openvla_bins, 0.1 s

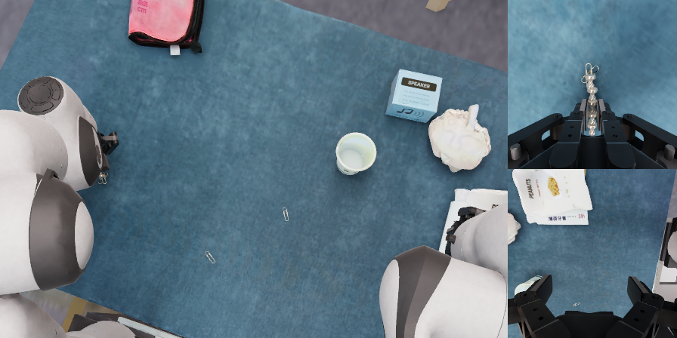R 287 139 938, -1 23 97, -29 93 -23, 85. L -320 -24 1269, 0 27 96, -96 26 -7, 11. Camera 1258, 0 -24 -97

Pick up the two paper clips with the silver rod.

128 128 128 128 128 128 255 128 129 131 128 128 128 0
